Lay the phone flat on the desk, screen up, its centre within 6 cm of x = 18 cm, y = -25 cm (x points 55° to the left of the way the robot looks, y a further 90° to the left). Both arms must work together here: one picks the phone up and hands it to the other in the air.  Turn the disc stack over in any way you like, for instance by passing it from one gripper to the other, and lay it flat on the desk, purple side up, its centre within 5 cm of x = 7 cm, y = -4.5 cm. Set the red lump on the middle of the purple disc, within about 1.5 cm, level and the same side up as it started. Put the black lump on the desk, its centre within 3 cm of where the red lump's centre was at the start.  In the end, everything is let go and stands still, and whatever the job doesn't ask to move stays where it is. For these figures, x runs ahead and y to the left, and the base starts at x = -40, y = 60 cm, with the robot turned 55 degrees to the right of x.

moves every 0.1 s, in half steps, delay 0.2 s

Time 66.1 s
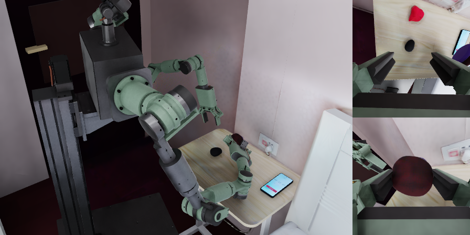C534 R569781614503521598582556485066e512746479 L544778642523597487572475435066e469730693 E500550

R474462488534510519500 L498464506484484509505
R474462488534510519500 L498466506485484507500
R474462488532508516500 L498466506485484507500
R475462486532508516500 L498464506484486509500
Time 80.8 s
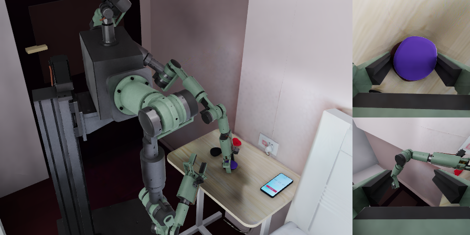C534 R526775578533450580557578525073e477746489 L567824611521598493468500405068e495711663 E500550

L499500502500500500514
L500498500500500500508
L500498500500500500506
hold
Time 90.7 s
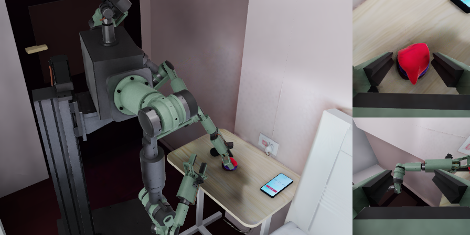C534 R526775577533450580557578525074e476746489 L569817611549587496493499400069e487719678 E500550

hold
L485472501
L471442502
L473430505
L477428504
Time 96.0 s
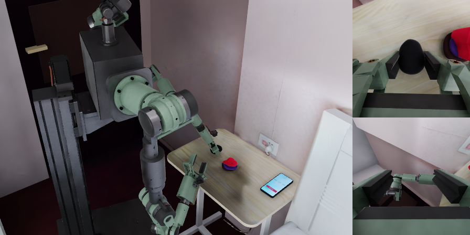C534 R526775577533450580557578525074e477746489 L551814637547587514527500404041e470730690 E500550

L502488501
hold
hold
L512510507e506496502
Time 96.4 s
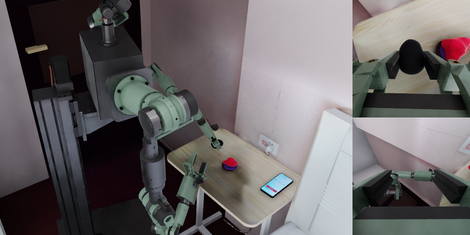C534 R526775577533450580557578525074e477746489 L552807637548587513528500404041e472728692 E500550

L546528530501502503500e522482508
L582540561e541464515
L606536582e551456519
L606520587499496497500e546456515
L575506562499496497500e531470509
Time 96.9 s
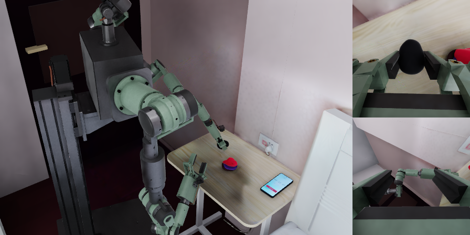C534 R526775577533450580557578525074e477746489 L563814645546588513527501404041e477725693 E500550

L531500525e514486503
L507498503
hold
hold
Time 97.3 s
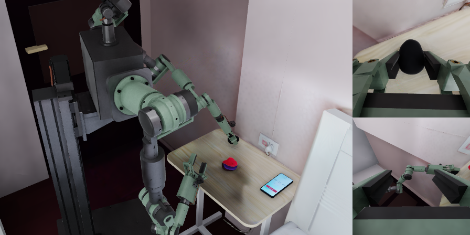C534 R526775577533450580557578525074e477746489 L576816657547587515529501404041e482719696 E500550

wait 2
L504512501
L508522501501500498500
L508522501
L507516498
L503514499
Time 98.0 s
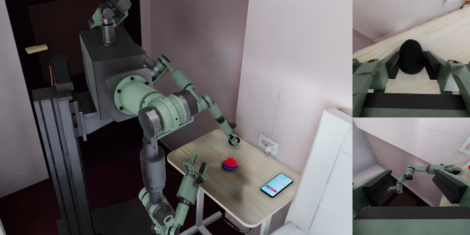C534 R526775577533450580557578525074e477746489 L577818656547587514528500404041e483719694 E500550

L500506500498498499522
L500502500498500499522
L500500500500500500517
hold
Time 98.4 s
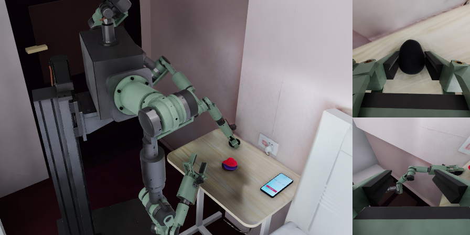C534 R526775577533450580557578525074e477746489 L578821656548587514529500404052e483720692 E500550

hold
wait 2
L491484497
L482470496
L472448494
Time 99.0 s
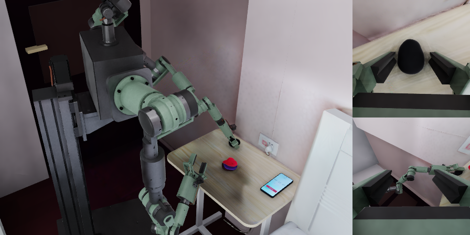C534 R526775577533450580557578525074e477746489 L577820656548587514529500404062e482720693 E500550

L464432493
L460426492
L460426492
L462426492
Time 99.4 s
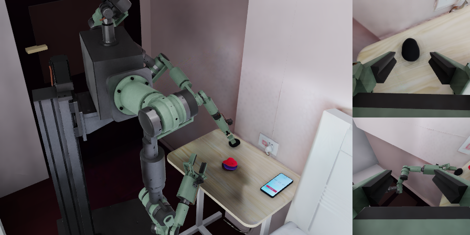C534 R526775577533450580557578525074e477746489 L571809654547587514528500404062e481719699 E500550

L462426492
L478458496
L496490500
hold
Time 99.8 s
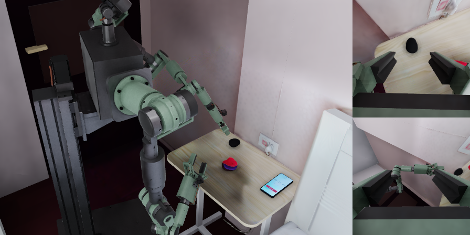C534 R526775577533450580557578525074e477746489 L563794652548587514528500404062e480717704 E500550

hold
hold
hold
hold
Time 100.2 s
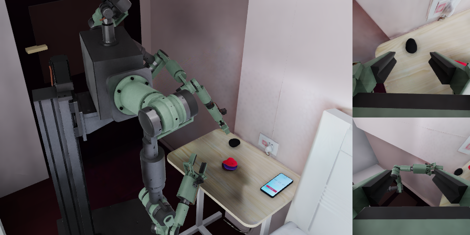C534 R526775577533450580557578525074e477746489 L563793651548587514528500404062e480717705 E500550

hold
hold
hold
hold
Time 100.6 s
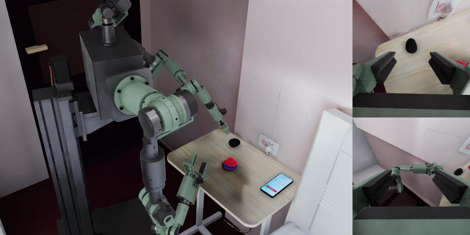C534 R526775577533450580557578525074e477746489 L563793651548587514528500404062e480717705 E500550

hold
hold
hold
hold
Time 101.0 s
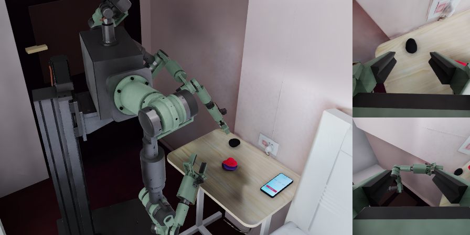C534 R526775577533450580557578525074e477746489 L563793651548587514528500404062e480717705 E500550

done
